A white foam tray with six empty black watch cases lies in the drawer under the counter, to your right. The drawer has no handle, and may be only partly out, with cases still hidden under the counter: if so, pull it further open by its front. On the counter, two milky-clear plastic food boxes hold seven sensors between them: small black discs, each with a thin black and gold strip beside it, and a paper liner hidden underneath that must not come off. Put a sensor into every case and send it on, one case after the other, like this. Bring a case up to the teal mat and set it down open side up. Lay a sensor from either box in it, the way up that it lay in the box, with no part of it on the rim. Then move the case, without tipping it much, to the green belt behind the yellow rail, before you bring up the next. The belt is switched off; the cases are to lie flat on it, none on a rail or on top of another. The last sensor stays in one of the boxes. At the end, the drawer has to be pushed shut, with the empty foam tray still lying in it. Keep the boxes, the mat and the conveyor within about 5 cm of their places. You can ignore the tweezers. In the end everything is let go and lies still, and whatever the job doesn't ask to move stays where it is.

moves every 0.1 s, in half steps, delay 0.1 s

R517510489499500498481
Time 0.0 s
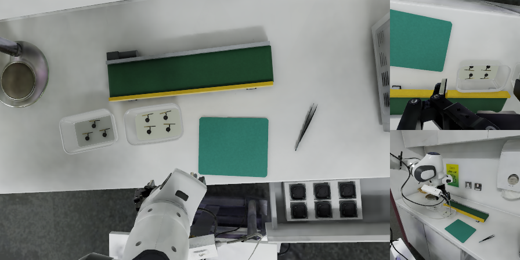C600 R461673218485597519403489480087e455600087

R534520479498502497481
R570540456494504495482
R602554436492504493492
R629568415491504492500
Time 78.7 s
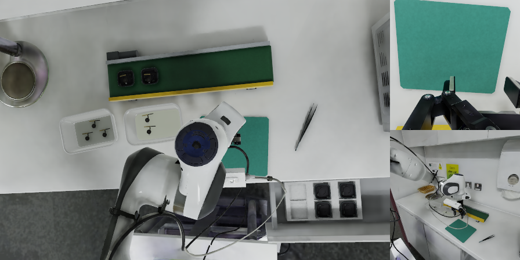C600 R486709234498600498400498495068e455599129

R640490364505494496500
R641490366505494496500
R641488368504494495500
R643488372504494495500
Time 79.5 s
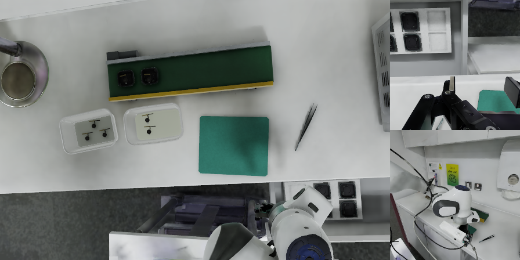C600 R528710193497600500400497495068e462597108

R665534400499494493500
R663574432497496492500
R660608465494496492500
R642644491490496490500
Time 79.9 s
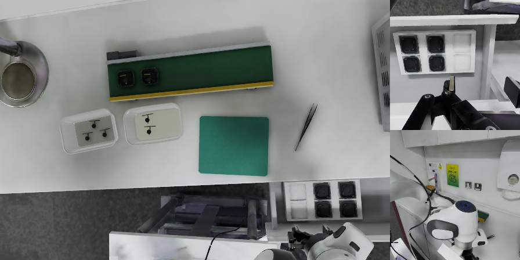C600 R545718179495600507400495495068e465599114

R632670504486494488500
R605680508481494489500
R579684507483492491500
R557662509485492494500
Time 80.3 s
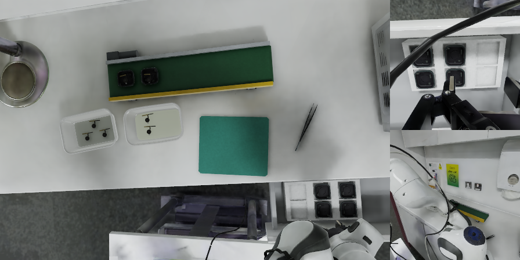C600 R556742179498600504400498496068e471605140

R546636510489492496500
R541600514495494496500
R539576518498494497500
R536554520500494497500
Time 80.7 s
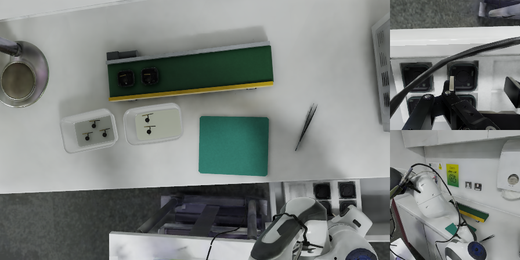C600 R558760177499600499400499495068e476615155

R532542521502494499500
R529536521
R527532519
R526526520
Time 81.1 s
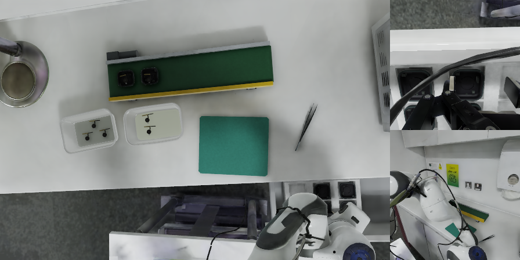C600 R559764177499600499400499495068e479618158

R525520519
R525516519
R523512520
R523512520
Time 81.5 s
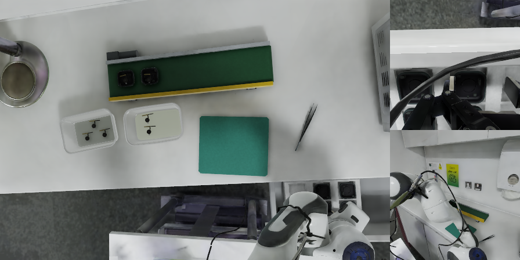C600 R559765177499600499400499495068e480619158

R523512520
R521512514
R515510509
R508506504
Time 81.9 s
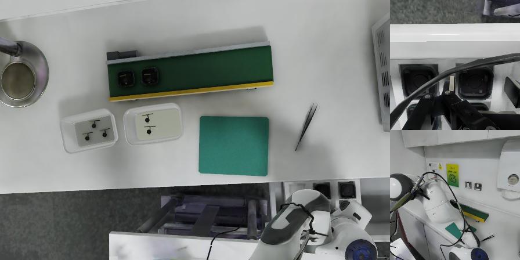C600 R562766180499600500400499493068e481620159

hold
hold
R497496500
R496496498
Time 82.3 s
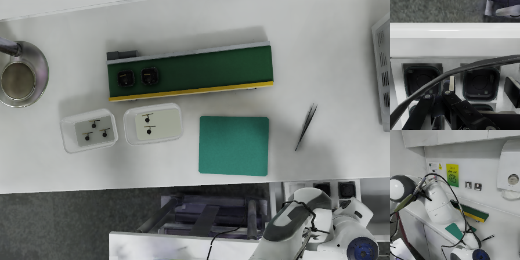C600 R562767180500600500400500492068e482621160

R496496498
R496496498
R496496498
R496496498
R496496498
R496496498
R496496498
R496496498
R496496498
R496496498
R496496498
R496496498
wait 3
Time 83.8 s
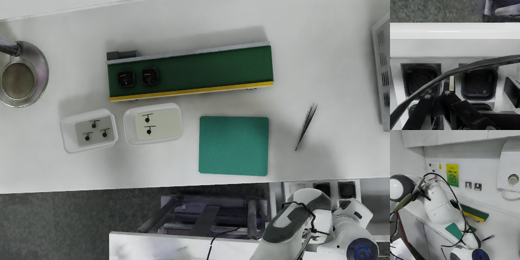C600 R562766180499600500400499493068e482621159

hold
hold
R500502500499500498460
R500502500499500498460
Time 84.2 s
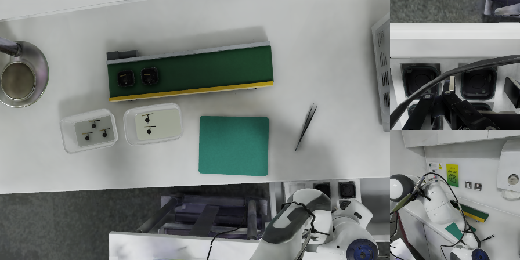C600 R562766180499600500400499493066e482621159

R501502502499500498460
R501502502499500498460
R501502502499500498460
R501502502499500498460
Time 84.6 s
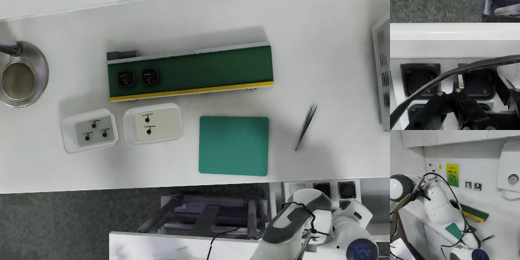C600 R562766180499600500400499493047e482621159

R503502500499500498460
hold
hold
R503502498
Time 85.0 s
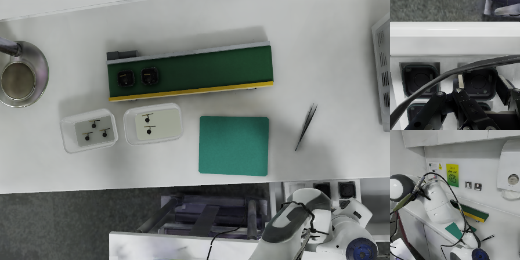C600 R562766180500600500400500492047e481621160

R503502498
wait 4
R500482500
R500462500
R498418501
R492380503
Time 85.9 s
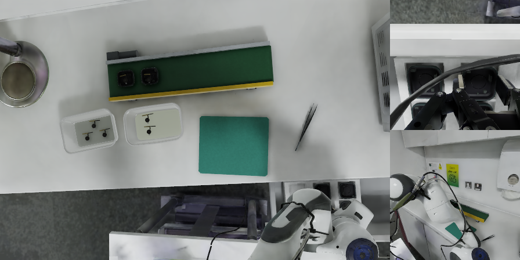C600 R564764179502600498400502492047e479618158

R464340503502494506490
R437316501506488508490
R401312496507478509490
R374318494509472511490
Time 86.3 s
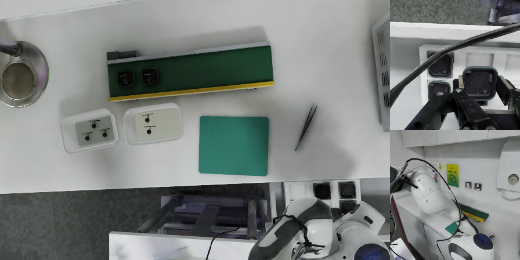C600 R563741180505600496401504485047e472609145

R350332499508462514490
R341340507510456513490
R336360533509444511490
R338376555509434508490
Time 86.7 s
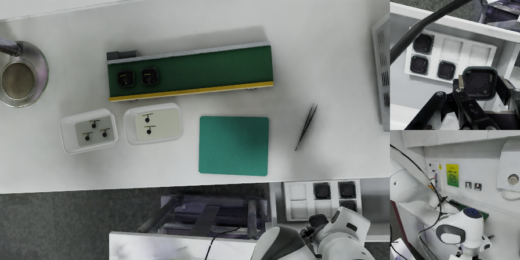C600 R545720182502600497407501464047e465598118

R347412583506426505490
R358442597502420503490
R371470607498416501490
R383486611496414501490
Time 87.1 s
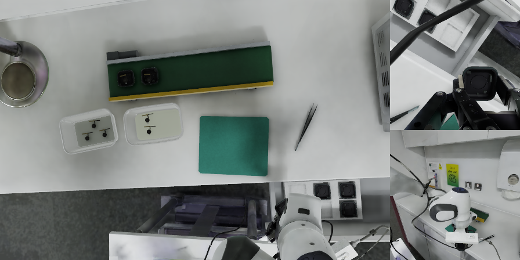C600 R522709198500600502427502432047e463598104

R390490616494414499490
R399490624494414499490
R407498628496416498490
R412508628496416498490
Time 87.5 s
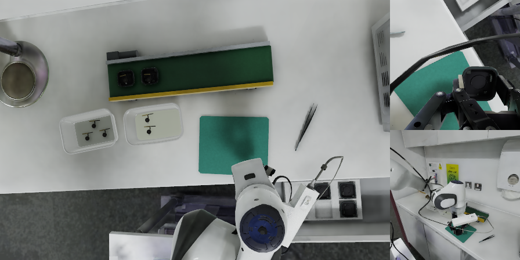C600 R503709215499600502462501407047e462597112

R428532616496424498490
R444554604496432498490
R470572576498448497490
R490582553498462497490
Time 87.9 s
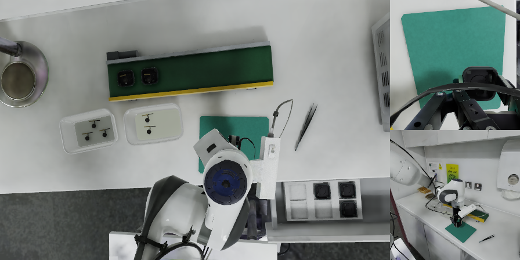C600 R490716229499600501496501400047e458598126

R504568532498474497490
R510550523499484498490
R507526519500490500490
R505510516501494502490
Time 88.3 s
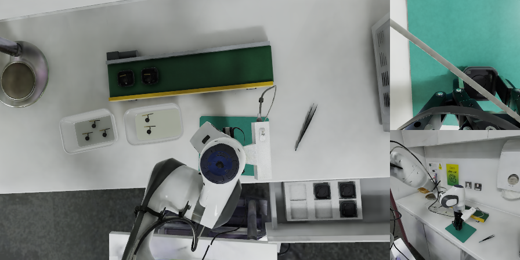C600 R490726231500600499506499400047e454600135

R503502518
R502498516
R504498515
R504496515
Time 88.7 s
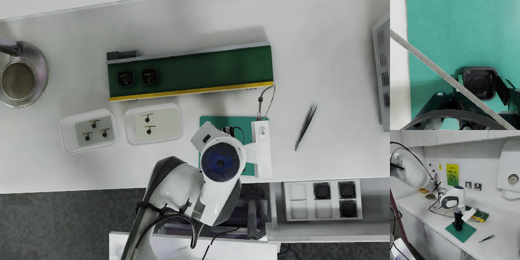C600 R490727231500600499506499400047e453601137

R504496515
R504496515
R504496515
R504498512
R503498508
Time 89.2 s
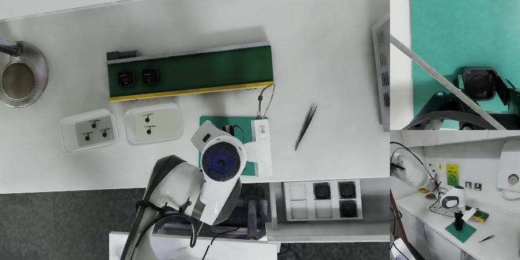C600 R490727232500600500507500400047e453601137

R502500503
hold
hold
hold
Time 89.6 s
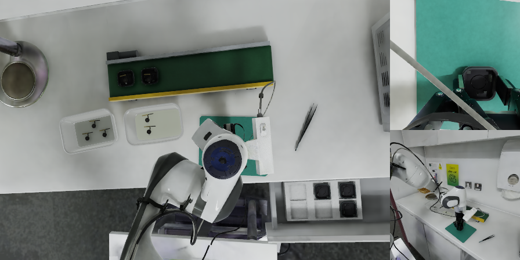C600 R491727233500600500508500400047e453601138

R498498497
R498498497
R498498497
R498498497
R498498497
R498498497
R498498497
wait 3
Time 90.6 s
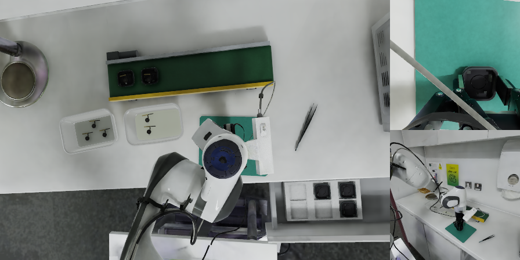C600 R491727233500600500508500400047e453601138

hold
R500500500
R499502498
R499502498500500500518
R499504498500500500518
R499502498500500500518
R499502498500500500512
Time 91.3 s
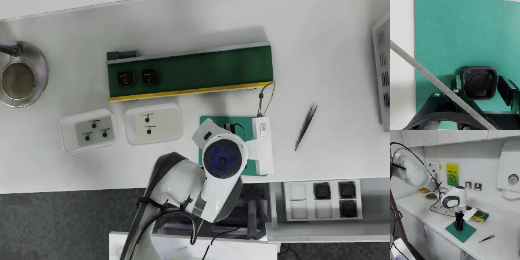C600 R491727233500600500508500400061e453601138

R499482498
R499462498
R486424501500510500500
R474390502500518497500
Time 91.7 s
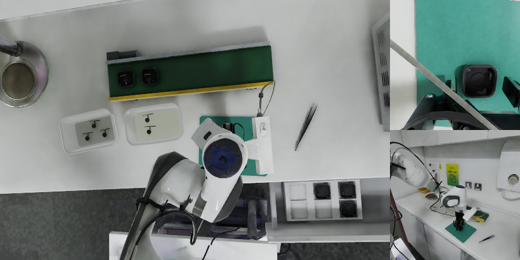C600 R490724233499600499507499400065e454600136

R444390506500542497466
R416402509502562496466
R396440510500574497469
R389472510499580496478
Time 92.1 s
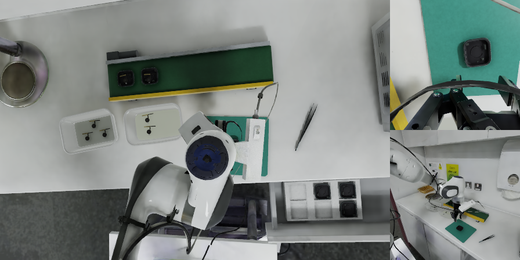C600 R480708235498600500483500402043e455598129

R392496510498584494487
R395510511498586494500
R397514511498586494500
R399518513498586494500
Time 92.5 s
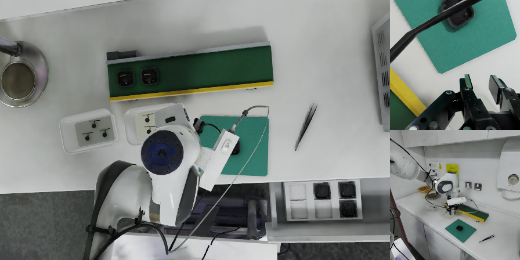C600 R462707238497600500444499417030e453598127

R398520515498588494500
R398522518498588494500
R396524522499588496500
R394522529501588494500
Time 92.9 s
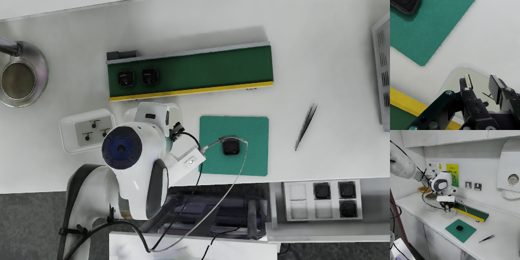C600 R446708238498600499415498448030e450598128

R402522533502582496500
R410522534502576496500
R433520531502558496500
R454520528502544496500
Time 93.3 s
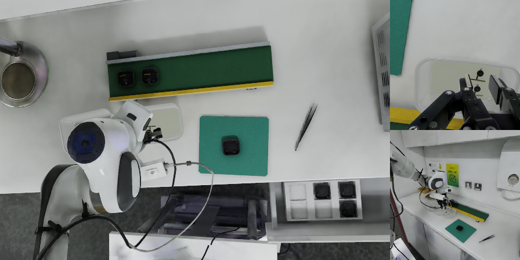C600 R431709240499600499402499482030e447599131

R474518525503528498500
R487516520503518498500
R495514516503512498500
R497512515503508498500
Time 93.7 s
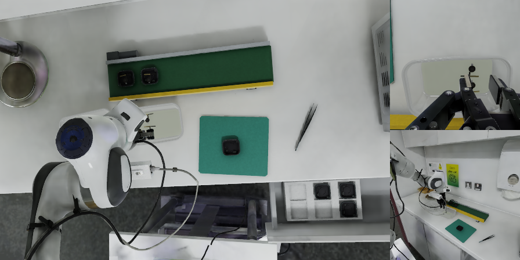C600 R428710241499600499400499491030e445599132

R497512515503506498500
R497512515503506498500
R497512515
R499510511
